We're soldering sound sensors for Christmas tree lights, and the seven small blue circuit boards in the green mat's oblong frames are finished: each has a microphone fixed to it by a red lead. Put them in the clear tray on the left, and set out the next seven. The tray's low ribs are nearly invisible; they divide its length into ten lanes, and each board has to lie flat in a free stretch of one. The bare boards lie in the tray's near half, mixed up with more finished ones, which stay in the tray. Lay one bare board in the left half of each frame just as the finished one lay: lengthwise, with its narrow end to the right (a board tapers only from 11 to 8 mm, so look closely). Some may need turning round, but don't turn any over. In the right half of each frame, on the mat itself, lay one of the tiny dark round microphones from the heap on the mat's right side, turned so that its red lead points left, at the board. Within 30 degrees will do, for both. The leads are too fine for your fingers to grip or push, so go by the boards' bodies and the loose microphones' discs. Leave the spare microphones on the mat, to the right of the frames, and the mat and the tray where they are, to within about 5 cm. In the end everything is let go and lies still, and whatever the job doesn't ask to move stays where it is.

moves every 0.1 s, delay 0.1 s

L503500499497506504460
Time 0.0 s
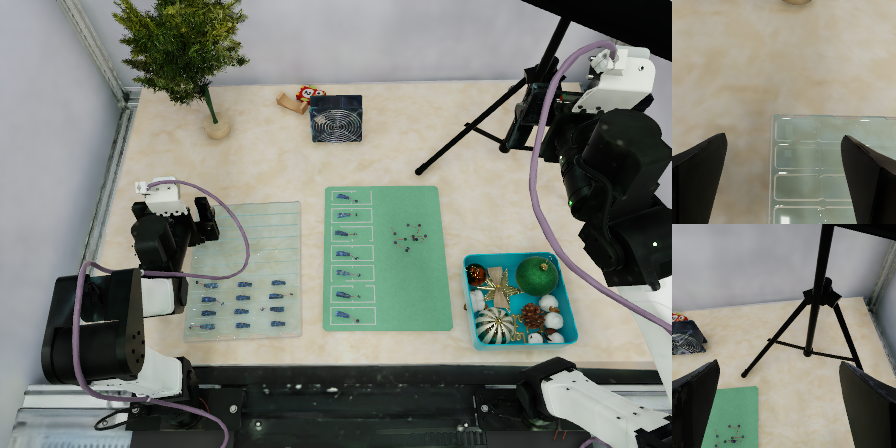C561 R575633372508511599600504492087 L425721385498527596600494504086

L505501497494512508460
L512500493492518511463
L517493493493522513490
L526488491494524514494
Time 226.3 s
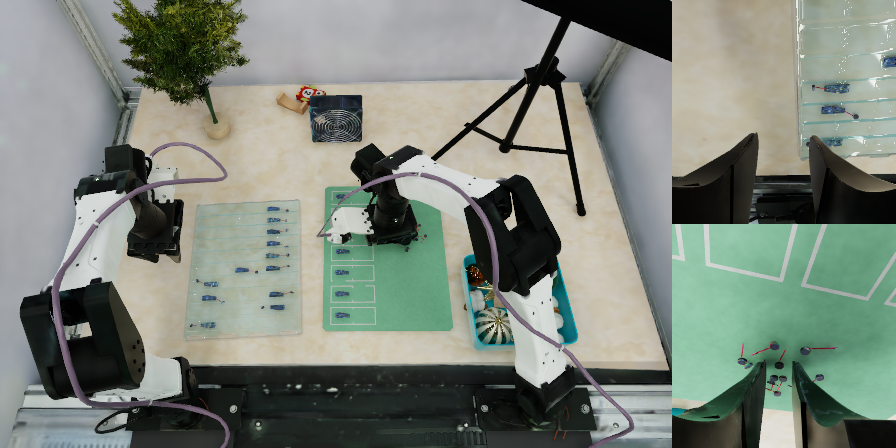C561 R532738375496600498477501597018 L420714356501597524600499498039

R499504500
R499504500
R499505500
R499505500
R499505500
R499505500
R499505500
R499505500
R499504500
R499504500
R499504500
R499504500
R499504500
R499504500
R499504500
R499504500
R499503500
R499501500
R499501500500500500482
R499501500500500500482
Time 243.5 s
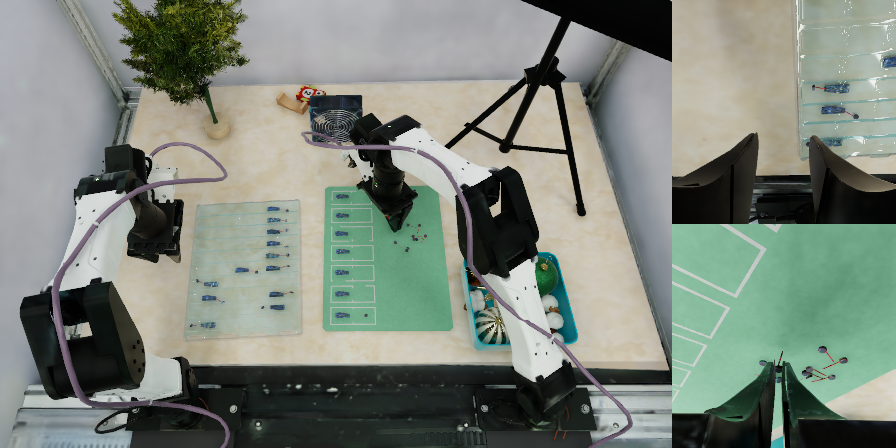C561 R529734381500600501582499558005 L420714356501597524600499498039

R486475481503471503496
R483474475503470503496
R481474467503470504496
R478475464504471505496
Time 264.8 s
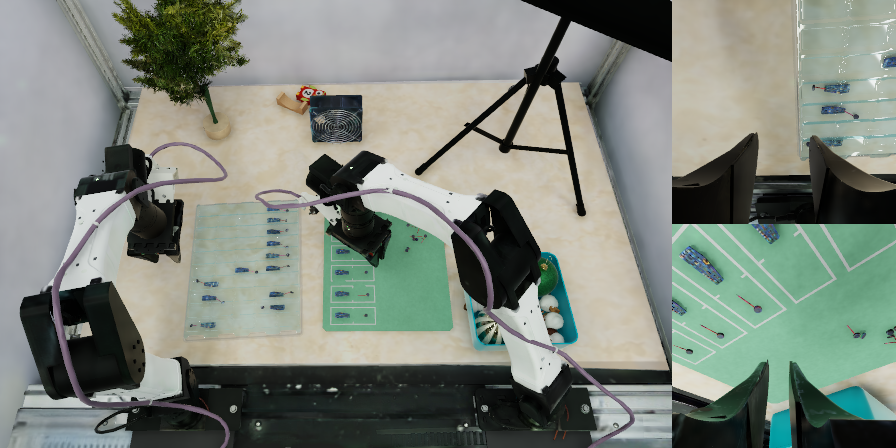C561 R518727360504600504558495582014 L420714356501597524600499498040

R515501528497478502500
R517502530497481503500
R515504530497481503500
R515506530496481503500
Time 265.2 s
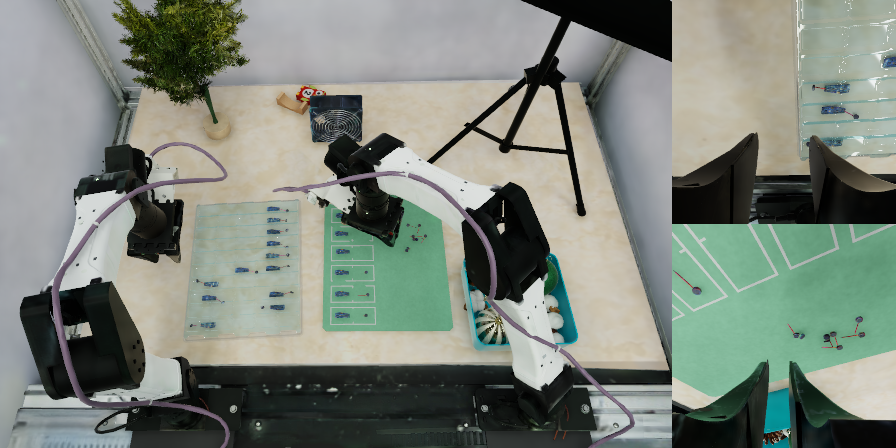C561 R525725369503600505539494592014 L420714356501597524600499498040

R515508533496480504500
R516512531495480503500
R513514525495481503500
R507513518494479504500
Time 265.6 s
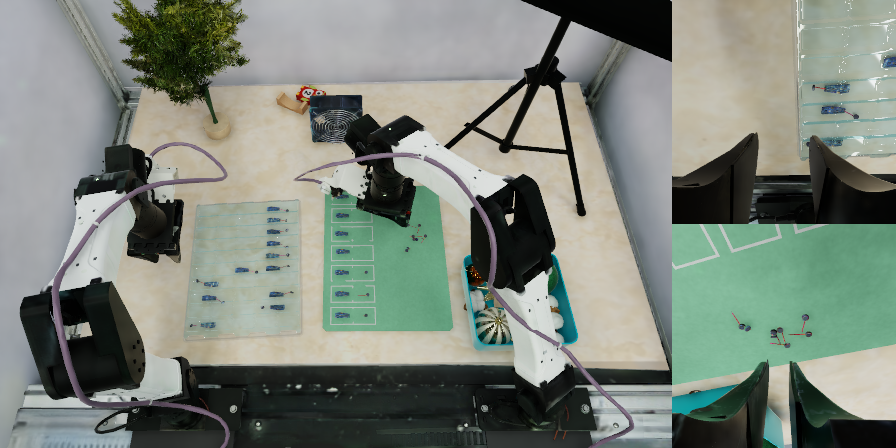C561 R532724380500600505524495597014 L420714356501597524600499498040

R503512514495477504500
R498515508495481504500
R495519504495487504500
R493522500495493503500
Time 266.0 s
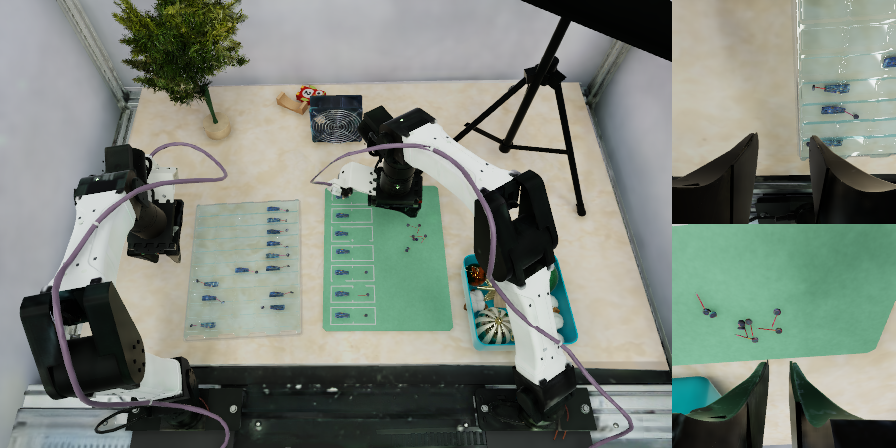C561 R536725384498600503507497600014 L420714356501597524600499498040

R493525499496496503500
R493526499496498503500
R494528498496499502500
R494527497495500502500
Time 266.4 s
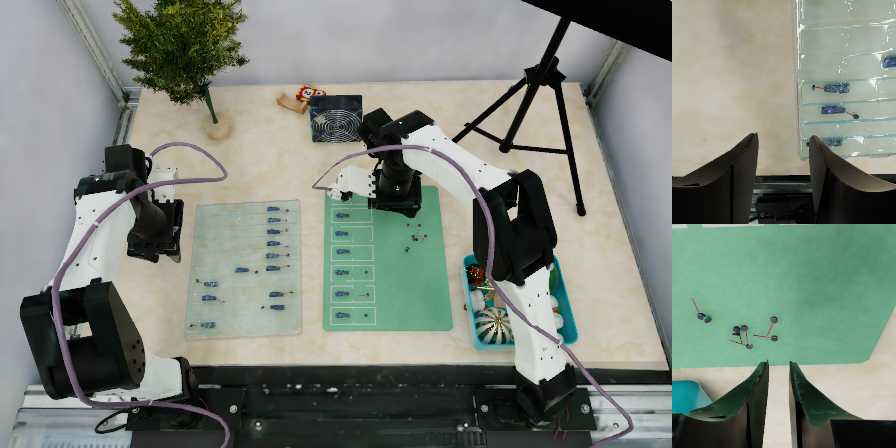C561 R535727385497600503502497600014 L420714356501597524600499498040

R495526497495500502500
R496524496495500502500
R496521495495500502500
R496519495495500502500
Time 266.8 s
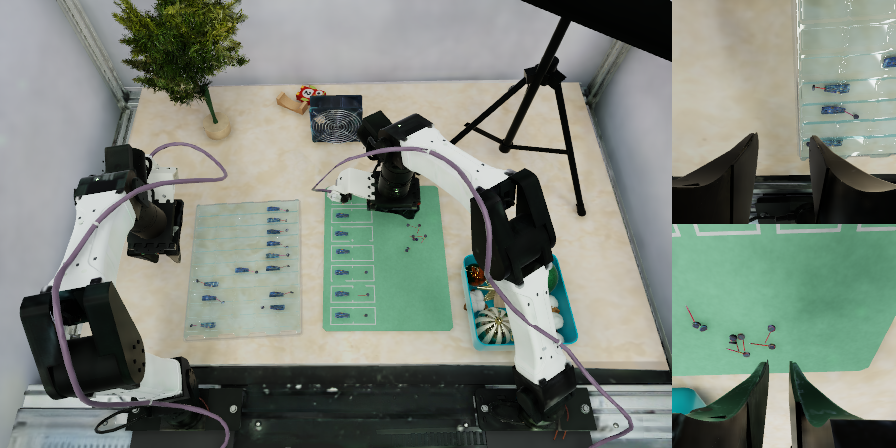C561 R535729385497600503502497600014 L420714356501597524600499498040

R496518496495500502500
R496518496495500502500
R497516496495500501500
R498512496496500501500
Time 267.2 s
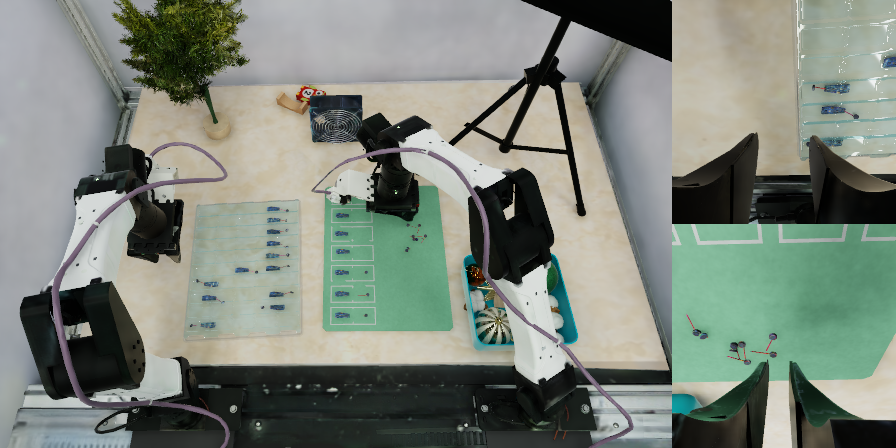C561 R534731385496600501502499600014 L420714356501597524600499498040

R498505498
hold
R500497500
R500497501
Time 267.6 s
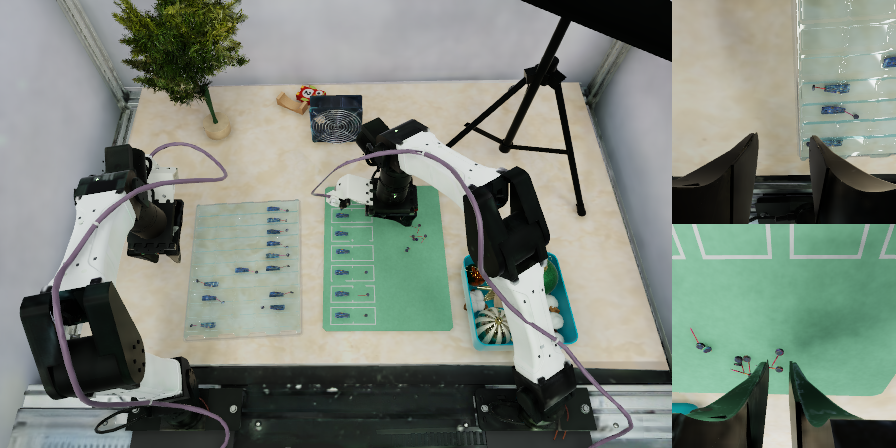C561 R534734384495600498502502600014 L420714356501597524600499498040

R500497501
R500497501
R501497501
R500498501
R500498501
R500498501
R500498501
R501501501
R501504501501499500500
R502506501501498500500
R501509500
R502511499
R501510500
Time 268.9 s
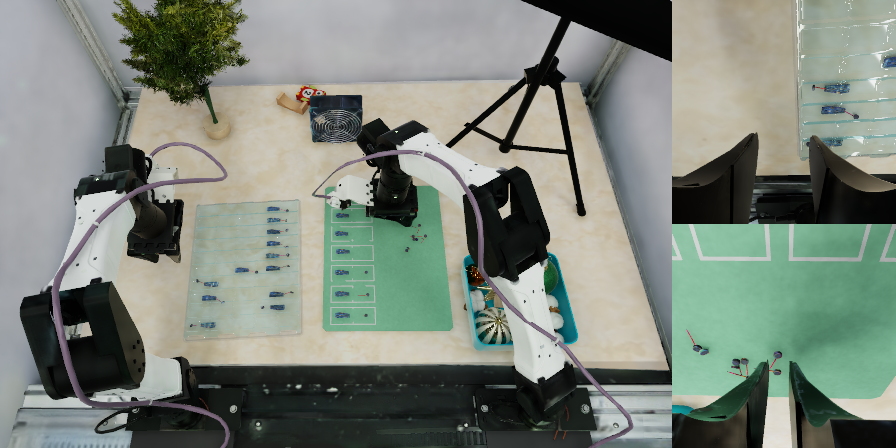C561 R534735384495600498500502600014 L420714356501597524600499498040

R501508500
R501507500
R501508499
R502507499
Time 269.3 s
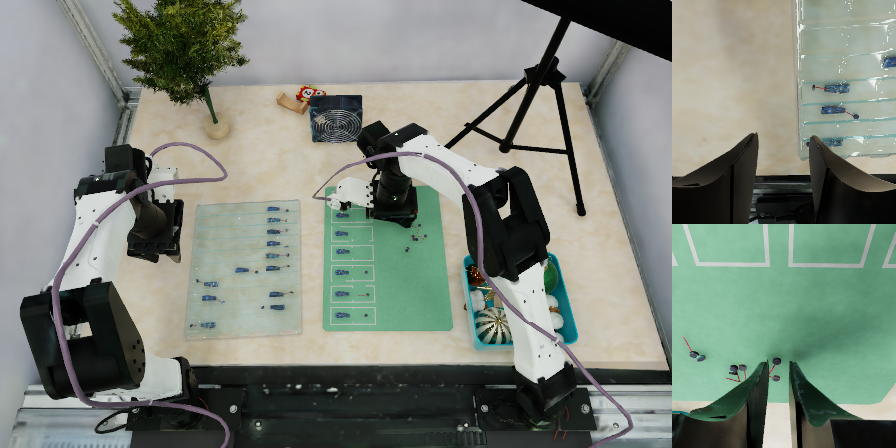C561 R534736384495600499500501600014 L420714356501597524600499498040

R501506499
R502506499
R502505498
R502505498
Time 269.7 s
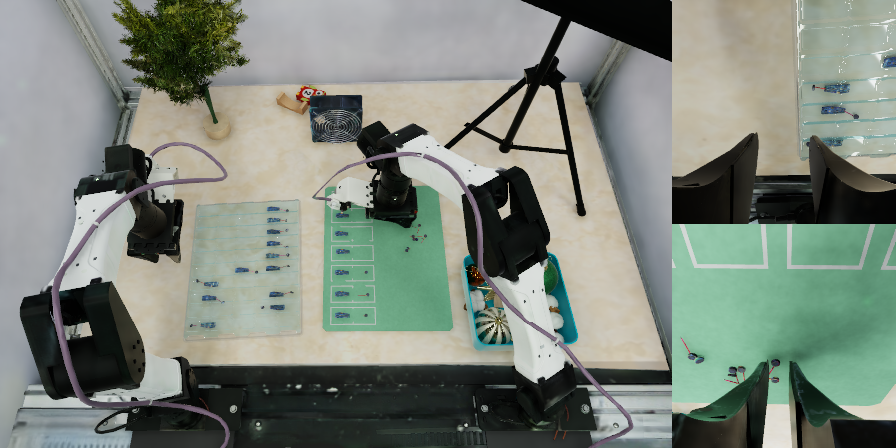C561 R534737385495600499500501600014 L420714356501597524600499498040

R502505498
R501503500
hold
hold
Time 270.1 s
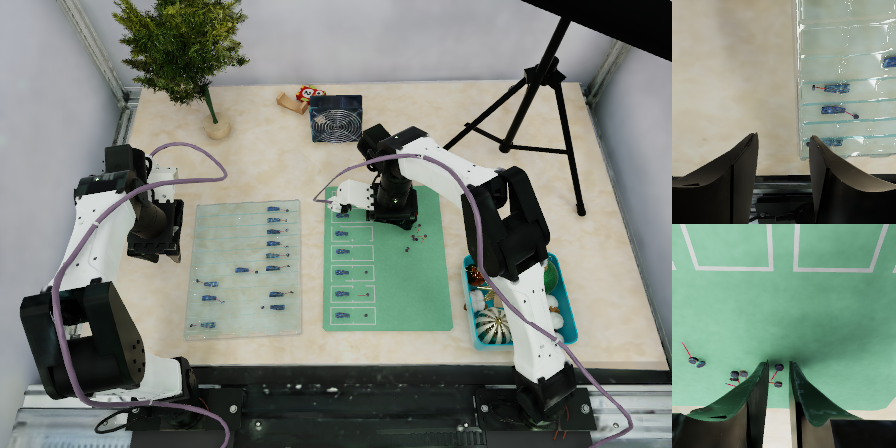C561 R534738384495600499500501600014 L420714356501597524600499498040

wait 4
R501502500
hold
hold
R500502499500500499486
R500502499500500499486
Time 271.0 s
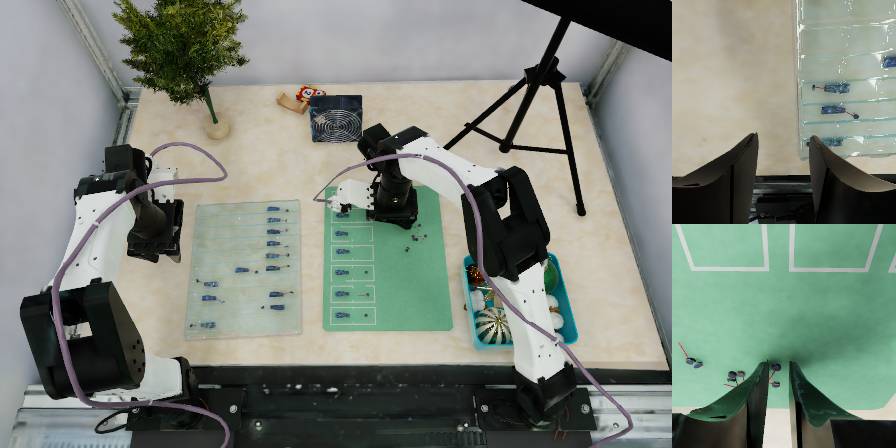C561 R534738384495600499500501600011 L420714356501597524600499498040

R500502499500500499492
hold
hold
hold
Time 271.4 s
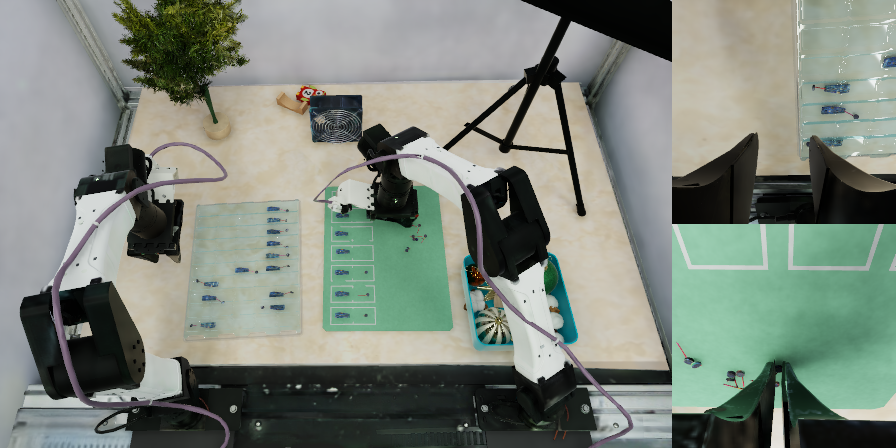C561 R535738384496600500500500600005 L420714356501597524600499498040

R499493500
R499486501
R499476502
R499466503
R498469503500524501496
R499477501499547501496
R500485499497568501496
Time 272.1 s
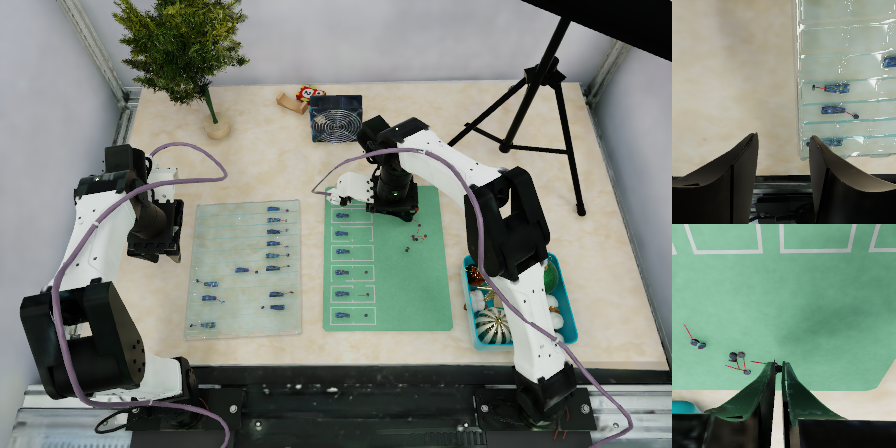C561 R534732385496600500507500600005 L420714356501597524600499498040

R500492498495580501496
R501494498494586501496
R499492498495588501496
R496490498496589501496
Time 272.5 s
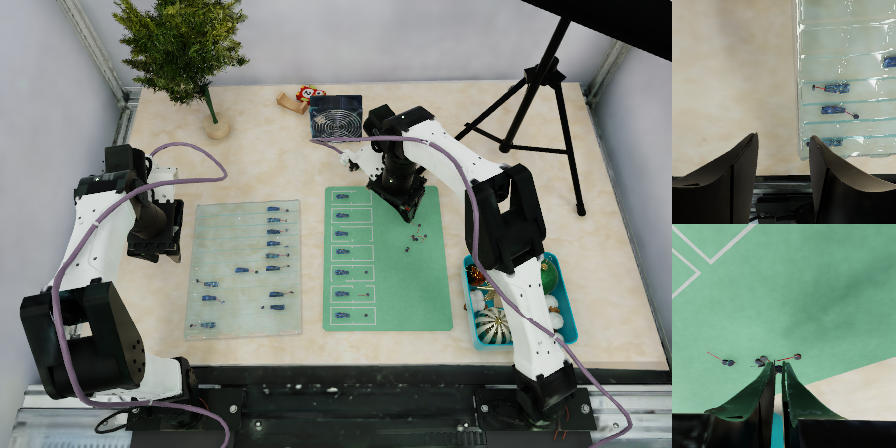C561 R535732385496600499561503579005 L420714356501597524600499498040

R494489499497589501496
R493490501497590501496
R494490501497590501496
R494488501497590502496
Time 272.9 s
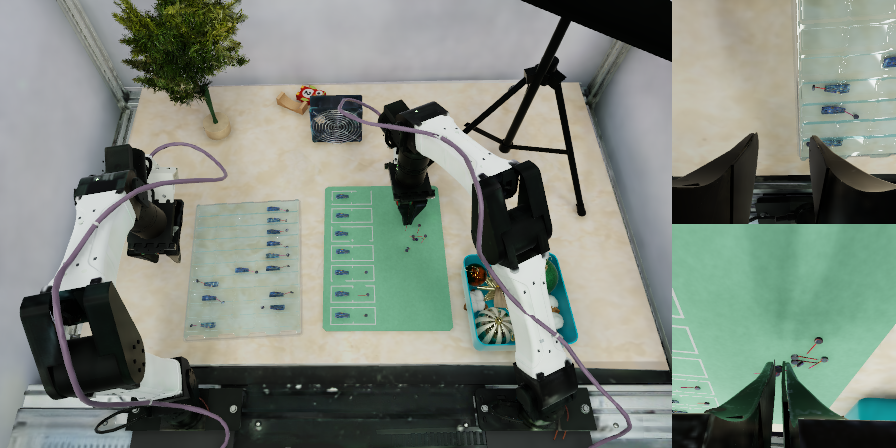C561 R536733383498600496600502500005 L420714356501597524600499498040

R492482505500590502496
R482470502505573501496
R473463497507556499496
R465467488507540498496
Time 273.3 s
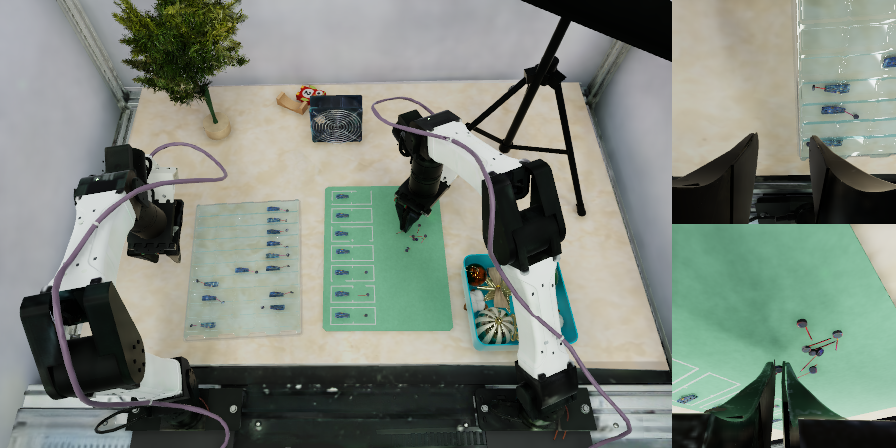C561 R535735381499600493573496431005 L420714356501597524600499498040

R460474478506529497496
R461482471505524496496
R475484481505519497496
R480485487506521496496
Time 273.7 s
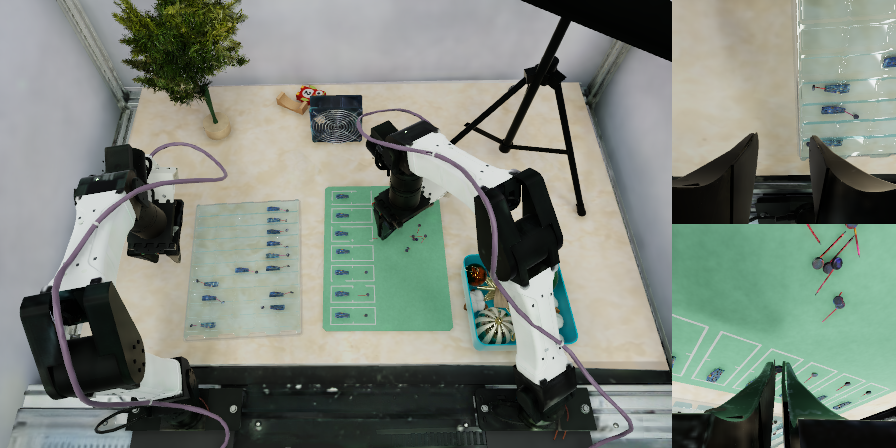C561 R523732373502600495554495416005 L420714356501597524600499498040

R483485491506522496496
R487485493506520496496
R490491495505514498496
R497497498504509499496
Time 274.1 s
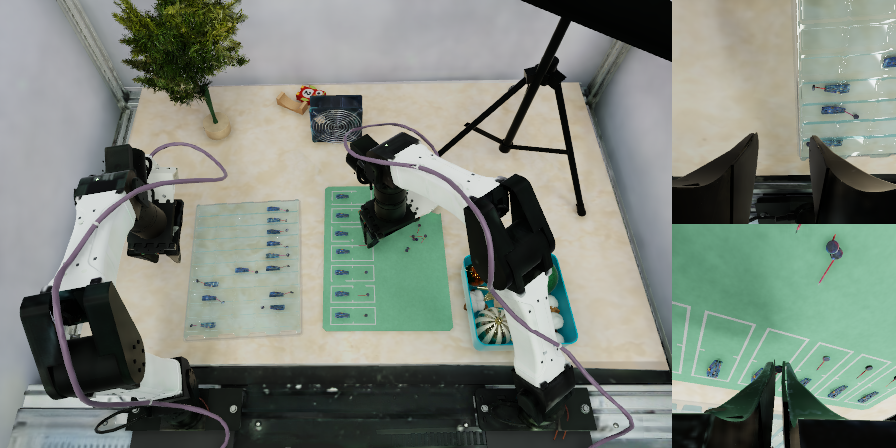C561 R517732369505600496540495409005 L420714356501597524600499498040

R502500502504507500496
R502499505505505500496
R500497506505504500496
R500494506505503501496
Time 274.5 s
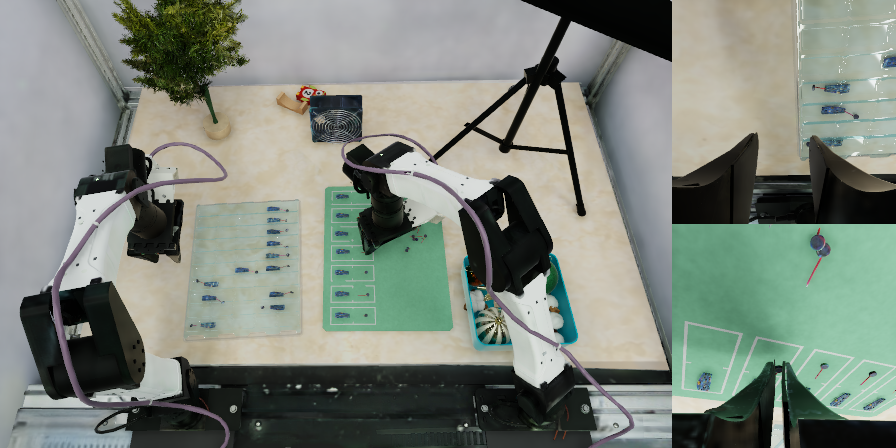C561 R517736368506600496536494407005 L420714356501597524600499498040

R501495505504503500496
R502498504503502500496
R501496504503502500496
R502496504503502500496
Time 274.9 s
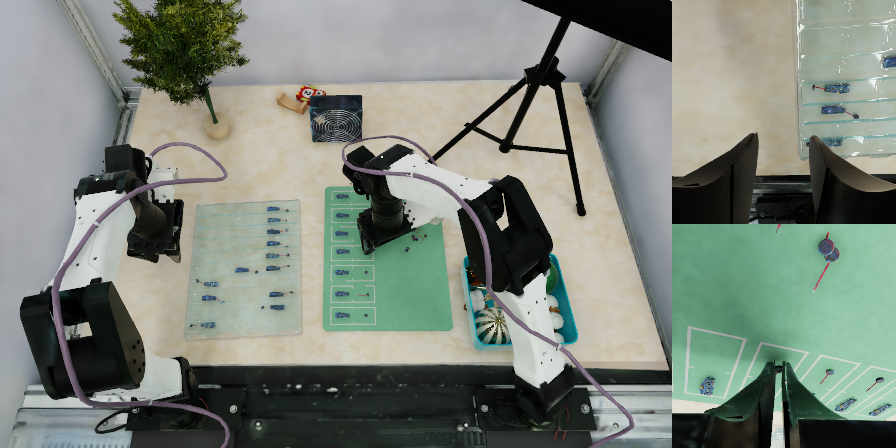C561 R516737368506600497536496407005 L420714356501597524600499498040

R502497502503502499496
R502497502503502499496
R502496502502502499496
R502494503502502499496
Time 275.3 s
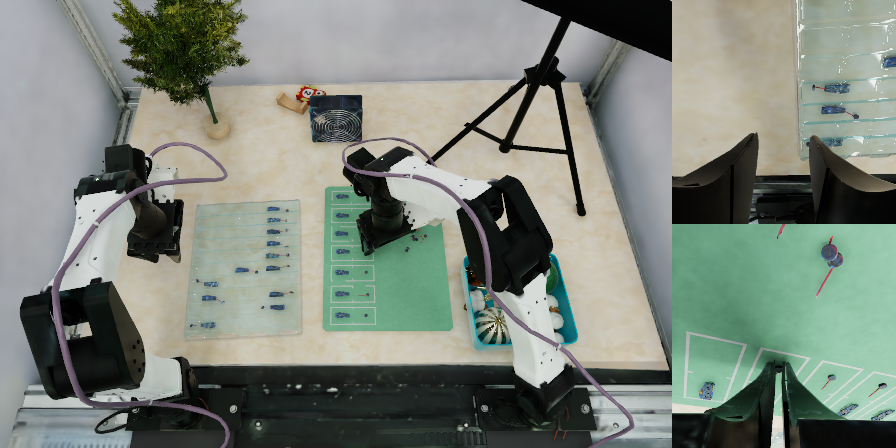C561 R516738368505600498536496407005 L420714356501597524600499498040

R502493503502502499496
R502494503502502499496
R502493503502502499496
R502494503502502500496
R501493502
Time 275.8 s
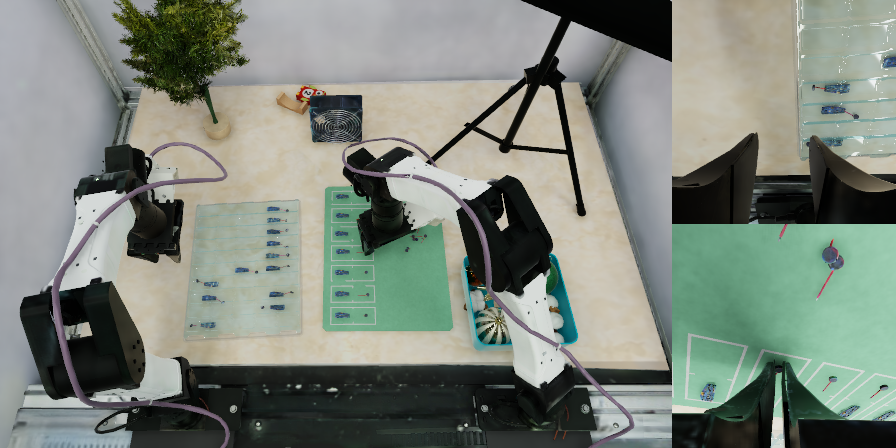C561 R517738369506600499535497406005 L420714356501597524600499498040

R501494501
R500494501
R500494501
R500494500
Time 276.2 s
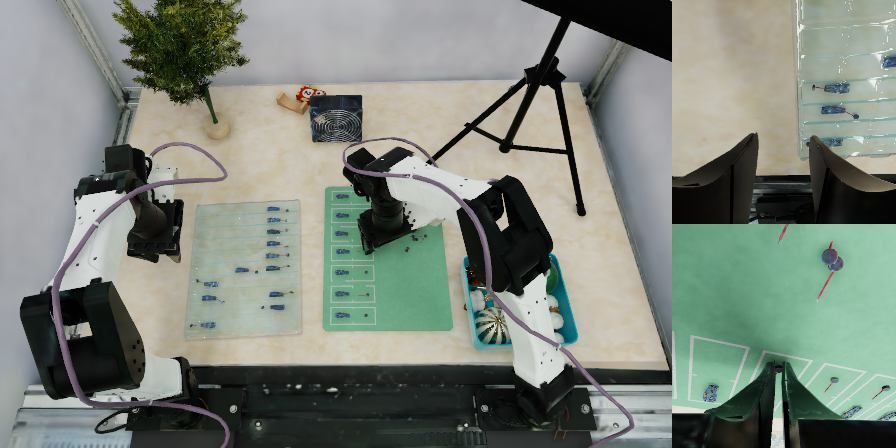C561 R517738369506600499534497406005 L420714356501597524600499498040

R499495500
R500497499
hold
R501502499
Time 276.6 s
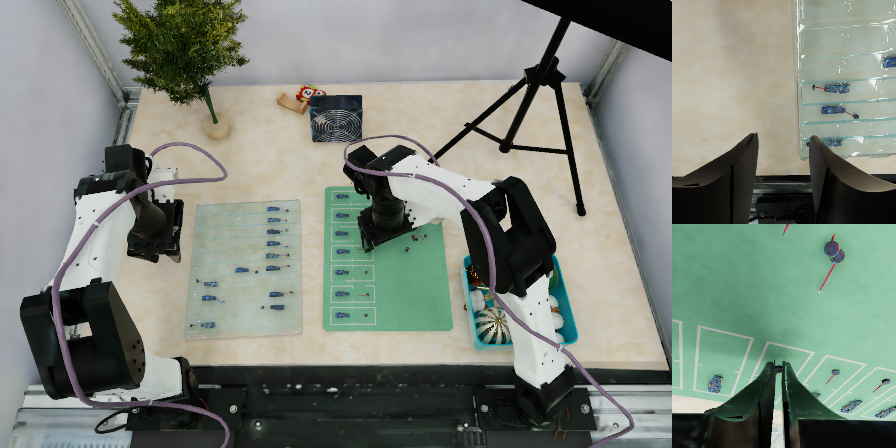C561 R516736369505600500534499406005 L420714356501597524600499498040

R500502499
R500502499
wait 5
R500504498
R500506497
R500508497
R500508499
R498506501
